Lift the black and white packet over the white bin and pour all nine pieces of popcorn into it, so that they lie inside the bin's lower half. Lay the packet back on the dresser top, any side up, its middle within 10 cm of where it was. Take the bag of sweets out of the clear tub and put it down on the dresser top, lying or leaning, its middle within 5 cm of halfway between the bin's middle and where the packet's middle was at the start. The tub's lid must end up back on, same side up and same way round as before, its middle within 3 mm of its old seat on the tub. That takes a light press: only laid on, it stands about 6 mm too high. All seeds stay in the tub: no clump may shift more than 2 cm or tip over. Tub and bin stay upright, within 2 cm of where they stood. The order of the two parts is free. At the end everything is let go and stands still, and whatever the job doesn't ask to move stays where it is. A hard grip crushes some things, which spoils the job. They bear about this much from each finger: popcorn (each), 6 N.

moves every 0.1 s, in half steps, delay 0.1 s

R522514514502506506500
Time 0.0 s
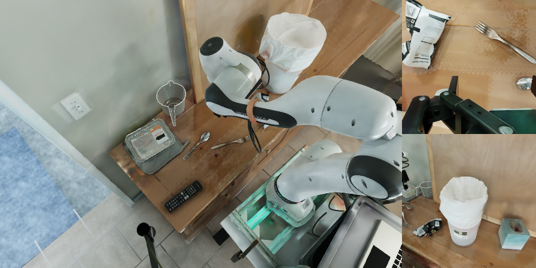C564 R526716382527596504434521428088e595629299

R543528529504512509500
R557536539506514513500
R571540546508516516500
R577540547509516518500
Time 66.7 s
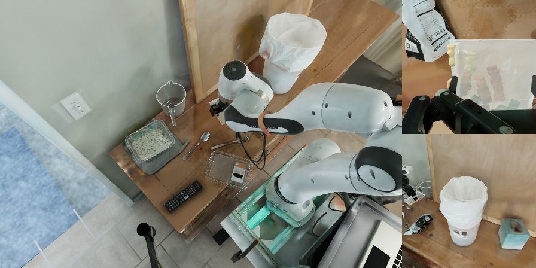C564 R524737395503598521409512460087e600629301

R551502526505530511500
R559504531505534511500
R564504535506538513500
R549504527505530511500
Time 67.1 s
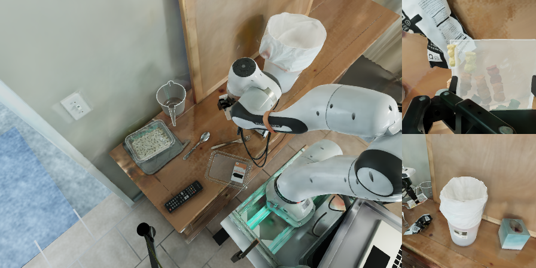C564 R533737400505597522403510478087e600630298

R557504532505534511500
R563504533506538513500
R549504527505530511500
R559506531505534511500
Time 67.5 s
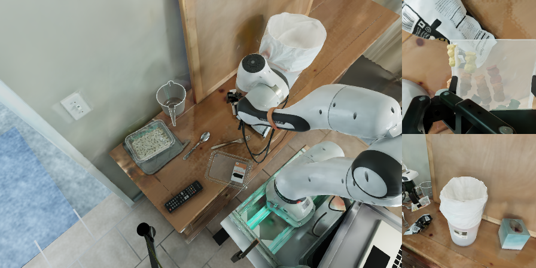C564 R543738405507597523400508496087e599630296

R564506535505538511500
R550504529505530511500
R555506533505534511500
R562508536507538510500
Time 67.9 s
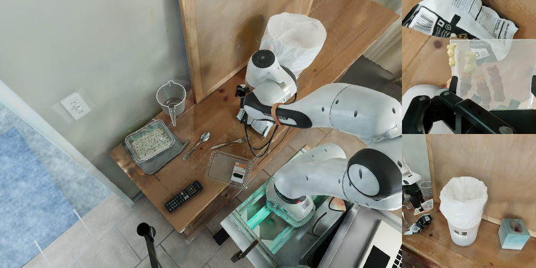C564 R552738409509597523401506514087e598630294

R549508530507530510500
R555510536507534510500
R560512540505538511500
R546512534504530509500
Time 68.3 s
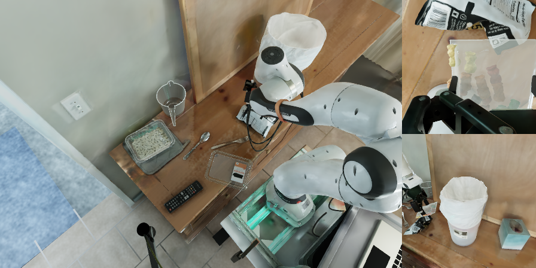C564 R562738413511597524406502533087e596630294

R553522540504532509500
R555530547504534509500
R550532546503530508500
R541554547502522506500
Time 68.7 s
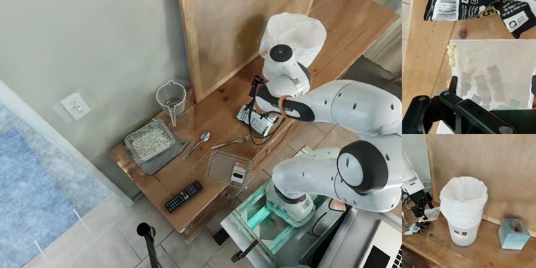C564 R571740416512597523413499549087e593629297

R529572548502516506500
R519572543501510504500
R512582540501506504500
R508580538
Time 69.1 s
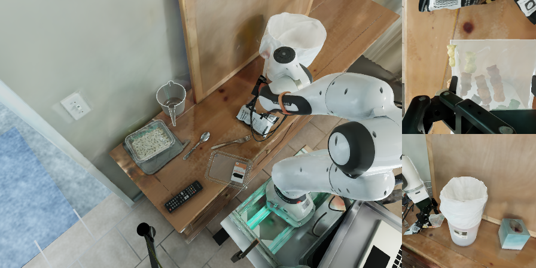C564 R575749420513597523416498555087e590627306

R506576534
R504558528
R503550527
R502540528
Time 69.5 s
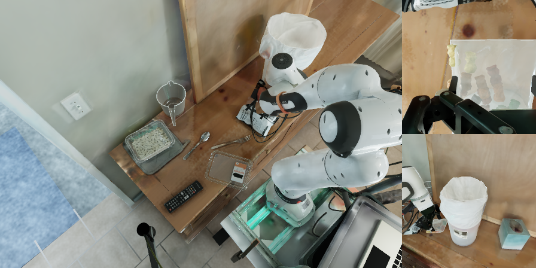C564 R576758423512597522417498555087e587626316

R503536527
R502534525
R503532522
R502528521
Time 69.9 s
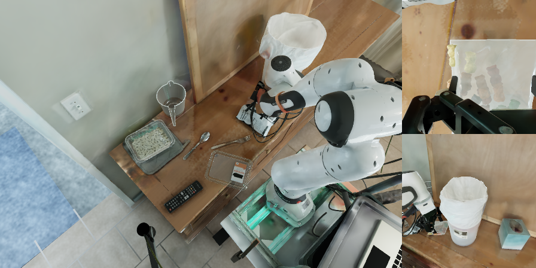C564 R577762424513597522417498555087e587626322

R502526521
R500526522
R499524520
R499518517
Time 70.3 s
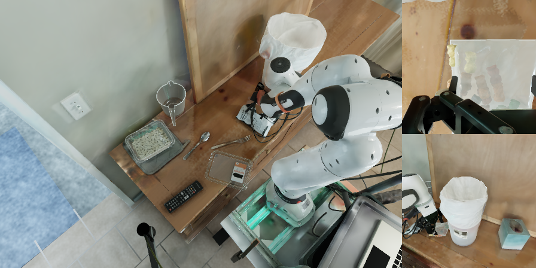C564 R577765425513597522417498555087e586627325

R499514517
R498508516
R498506516
R497504514
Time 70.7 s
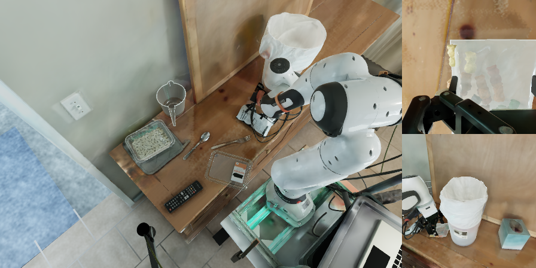C564 R577766425513597522417498555087e586627327

R499504513
R499506510
R502504506
R501504504
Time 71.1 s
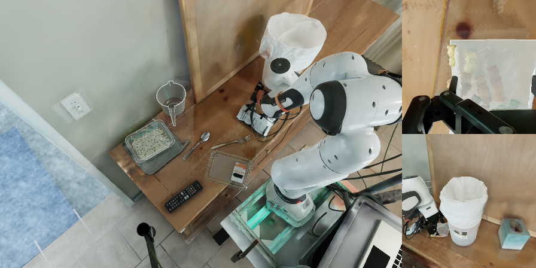C564 R577767427511597523417497555087e586627328

hold
hold
hold
hold
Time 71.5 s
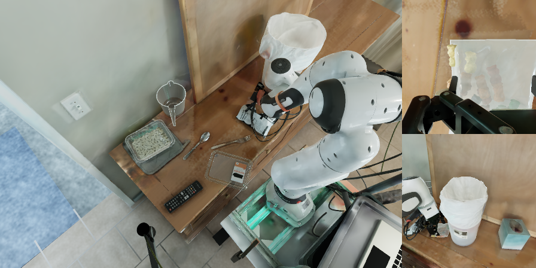C564 R577767427511597523417496555087e586627329

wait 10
R502498499500500500492
R502498499500500500492
R502498499500500500493
R501498497500500500495
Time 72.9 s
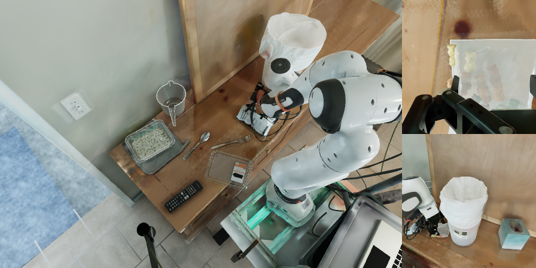C564 R577767427511597523417496555084e586627329

R499498498500500500495
R499498498500500500495
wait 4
R501500497500500500514
hold
hold
hold
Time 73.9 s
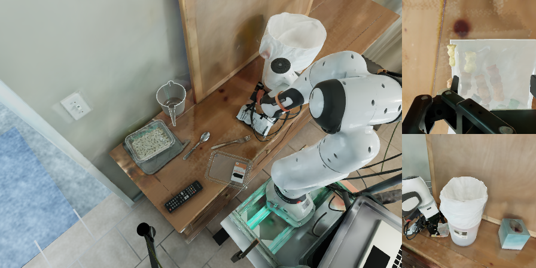C564 R577767427511597523417496555088e586627329

hold
hold
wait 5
R501500502500500500491
R501500502500500500491
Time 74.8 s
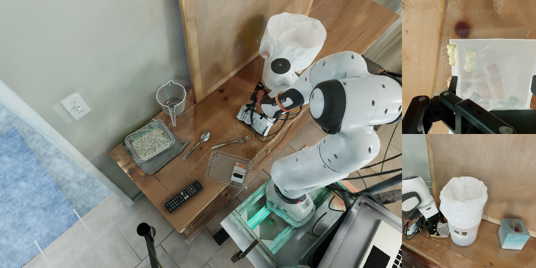C564 R577767427511597523417496555086e586627329

R501500502500500500493
hold
hold
hold
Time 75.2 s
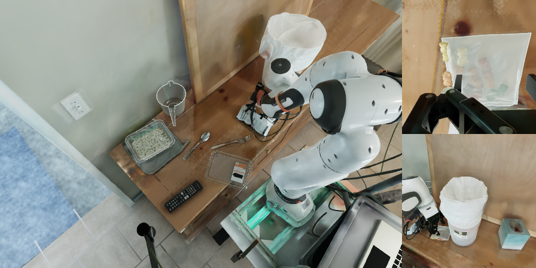C564 R577767427511597523417496555078e586627327

R500500500
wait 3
R495454489500500500509
R490408478500500500509
R480368463499498498507
R470342448499494496500
R455368432497486488500
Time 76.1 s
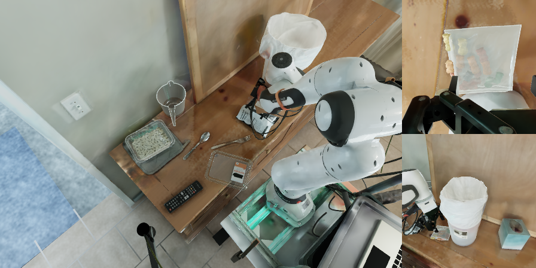C564 R576754425513596523417497556088e588627316

R443402421494480480500
R441440422491478479500
R436472422488476474492
R433490424487474470492
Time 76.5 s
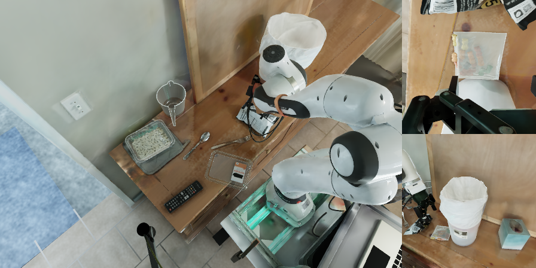C564 R568740416521595523413508548085e591628299

R443500439490478473495
R441502440490478471500
R440500439491476468500
R450498449491480472500
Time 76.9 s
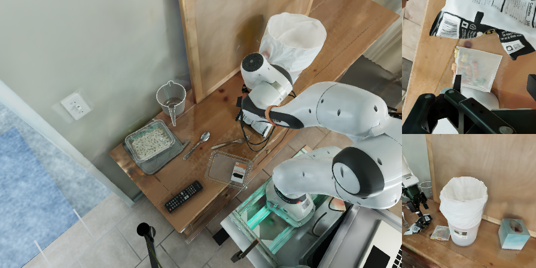C564 R560740406532592521409523536080e590629295

R444494448492478469493
R440492449491476465493
R446492459492480469494
R437494455491478468500
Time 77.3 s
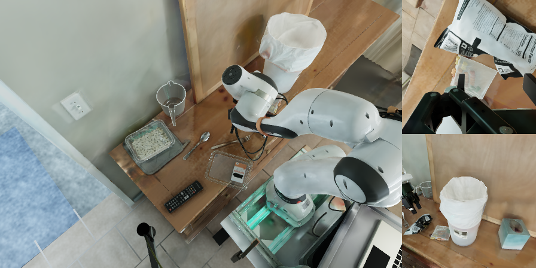C564 R552739397543588523410537524073e589629295

R432498452490478466500
R439500459489480469500
R431502454490478466493
R427502452488476464493
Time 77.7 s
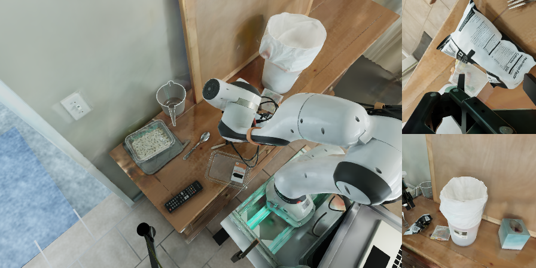C564 R545738390552581525415551513070e586629298

R435504459489480469495
R427504452490478466500
R427504448488476464500
R434506455490480471500
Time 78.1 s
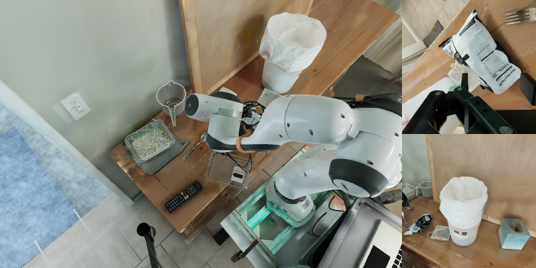C564 R538738383562573530423564502065e582627303

R431508447491476468493
R430508441491474465493
R441510450491478472500
R440512442492474469494
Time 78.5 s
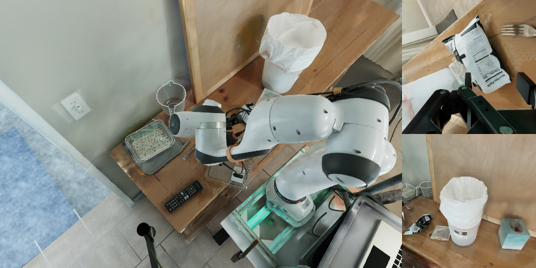C564 R530737375568564536434575491058e576627309

R441514436492470467494
R445516424496462464500
R445520414497458463500
R458524411500454467500
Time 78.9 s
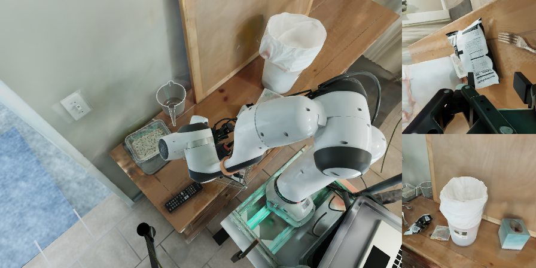C564 R524738365570553548450584481052e569628313

R468526411503454469500
R483528413506452472500
R499532415508450476500
R514534416510448479500
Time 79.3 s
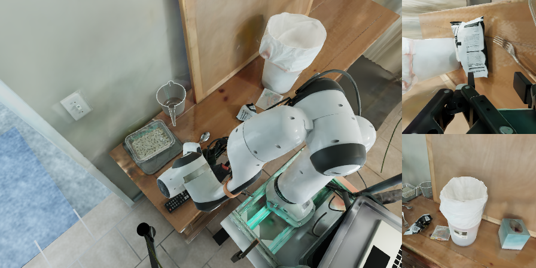C564 R521741353563542566467591474052e565629313

R524534417512446482500
R529534416513446484500
R529534414514446486500
R520538410513454487492
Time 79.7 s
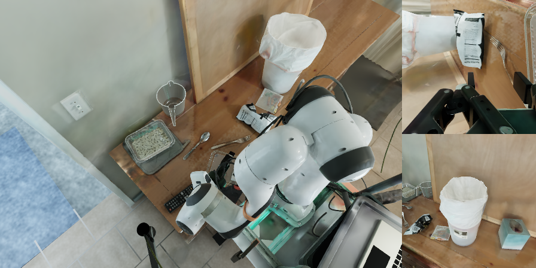C564 R525745341545532583481595474052e562629310

R509542408511462488492
R502548410508470487495
R499544429504482488500
R492544433501492490489
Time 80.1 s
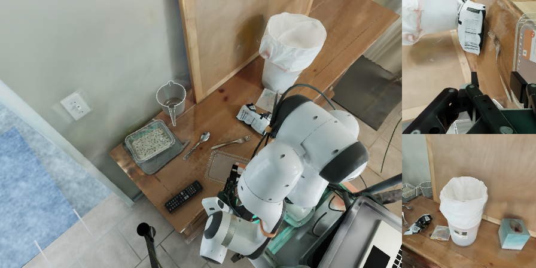C564 R527748330529524593489597478045e555632310

R486542439499500491488
R483538442500504493491
R484536446500504493500
R487532451500504493500
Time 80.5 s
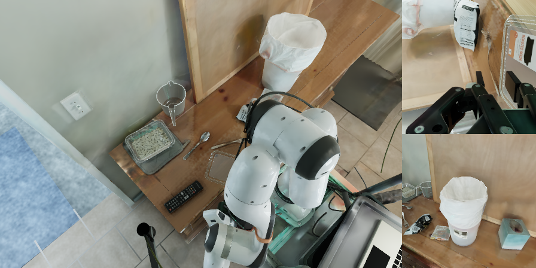C564 R525752324528522594491597479033e544637312

R490528459500504493500
R492524462500504493500
R492522467498502494500
R492520467
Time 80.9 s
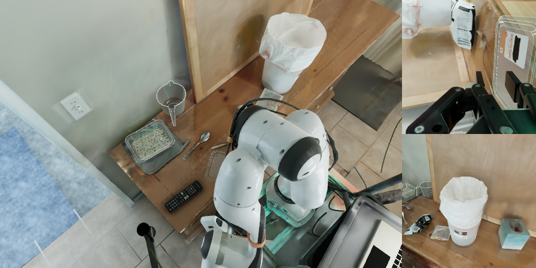C564 R524754320528521593492598480033e537641312

R493520468
R494516473499502496500
R496514476
R498512482
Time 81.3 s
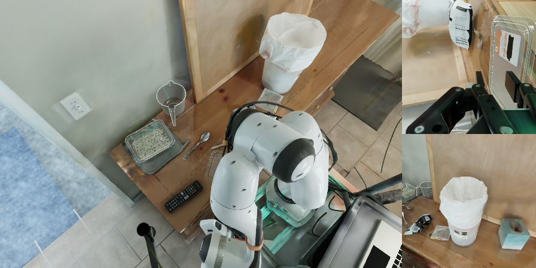C564 R523755318528521594492598480033e535643312

R499512484
R498512487
R498510487
R498510487
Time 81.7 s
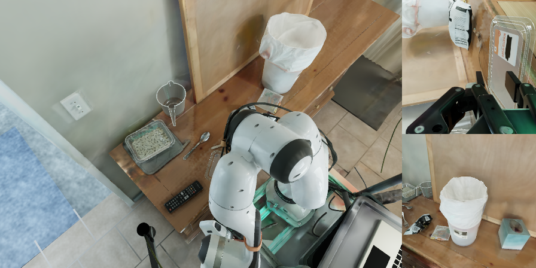C564 R523756317528521593492598480033e533644311

R501506490
R501504494
hold
hold
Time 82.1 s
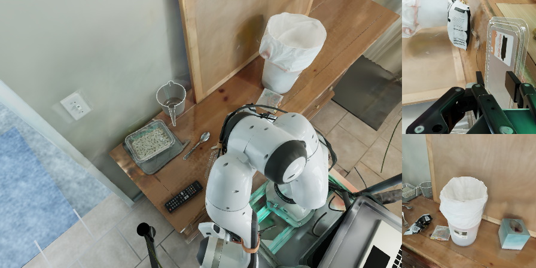C564 R523757316529521593494598480033e532645311

hold
hold
hold
hold
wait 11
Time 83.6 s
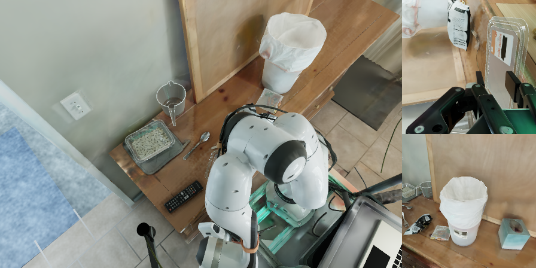C564 R523757316530521593493598480033e532645311

hold
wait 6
R498526501508502497500
R498548504514502496500
R498552504514504496500
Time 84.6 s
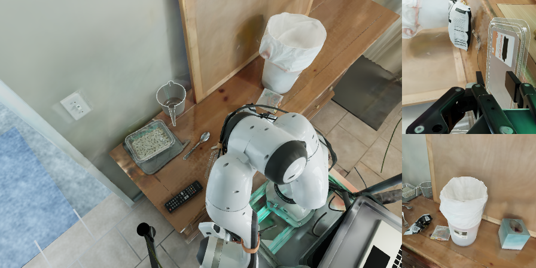C564 R523758316530519593494598482033e530647311

R495562503517504493500
R491562504517504493500
R487562506517502493500
R486556504516502494500
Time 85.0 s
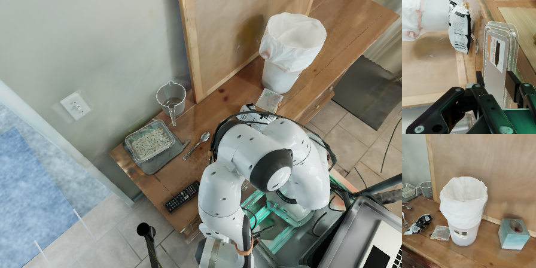C564 R525764317532513594496599487033e524653309

R489544509512500497500
R492532513511500498500
R492524517509498499500
R493520519507498500500
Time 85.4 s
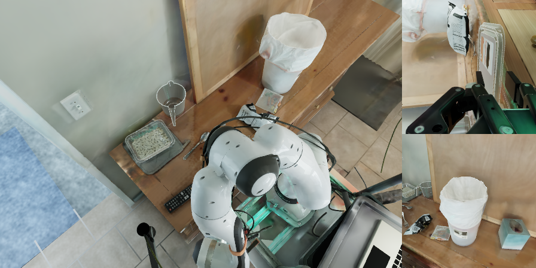C564 R525768319534509594498600491033e519658308

R494518521506498501500
R495518522506498501500
R496518519
R497518517
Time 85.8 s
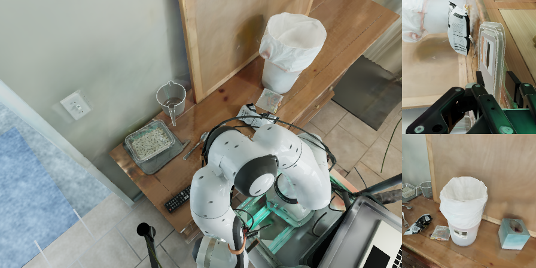C564 R525768320534508594498600492033e519659308

R496518512
R495518511
R497516509
R499512506
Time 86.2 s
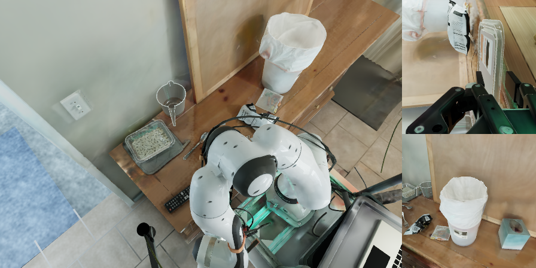C564 R525770322533507594498600493033e518660309

R499506503
hold
R496498498
R495496496
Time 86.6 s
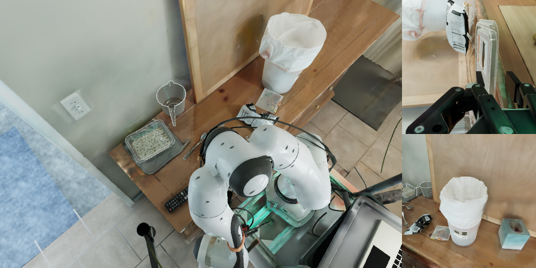C564 R525771322533507594498600494033e517662309

R496496498
hold
hold
hold
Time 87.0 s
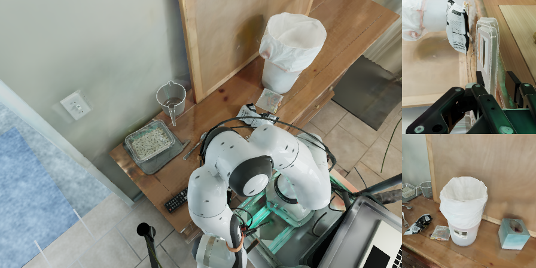C564 R524770322533507594497600494033e517662309

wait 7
R503500501499500498467
R503500501499500498467
R503500501499500498470
R503500501499500498480
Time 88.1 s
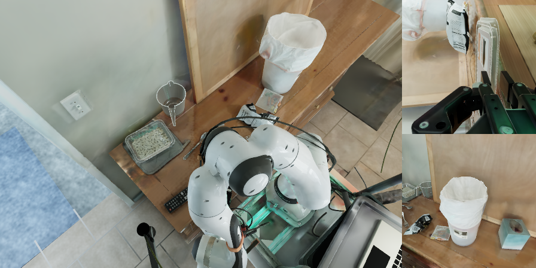C564 R524770322533507594498600493010e517662309

R503500501500500500490
hold
hold
hold
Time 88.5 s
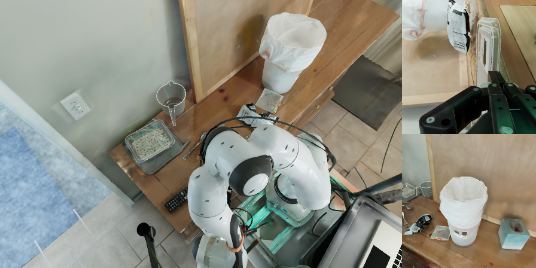C564 R524770322533507594498600494002e517661310

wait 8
R503456505494500502498
R505410511491500504498
R482372519486492504498
R457346529484484506498
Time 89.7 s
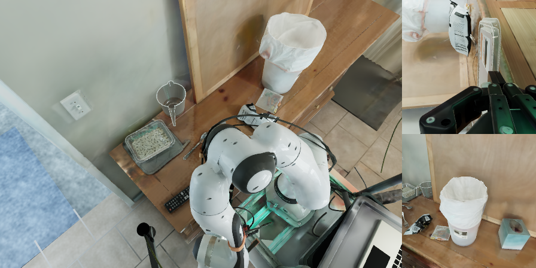C564 R525764322533510594498600490002e523655311

R431366534487474506498
R418394532493466504498
R408422532497460502498
R427450524500468500498
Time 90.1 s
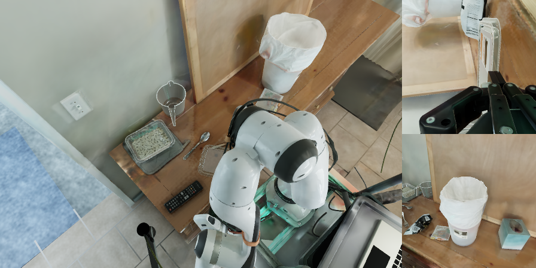C564 R515748325522517596497599484002e539640311

R423462522500468500498
R414468519502466499498
R397468518501462497498
R421470514502470499498
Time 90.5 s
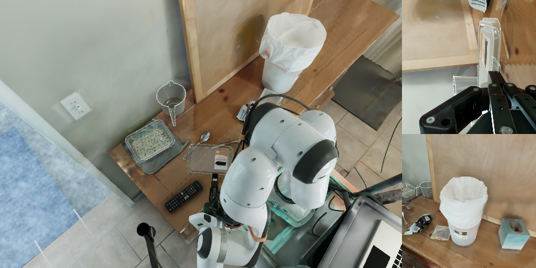C564 R504745327507518598500598482002e545636310

R418468514502470499498
R411466511502466499498
R398464512502460499498
R421466511502470499498
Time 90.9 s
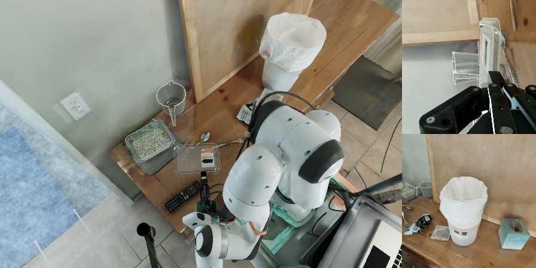C564 R492744328493519598503598481002e549635310

R420464513503470501498
R412462513504466499498
R398460512504460499498
R421466511504470499498
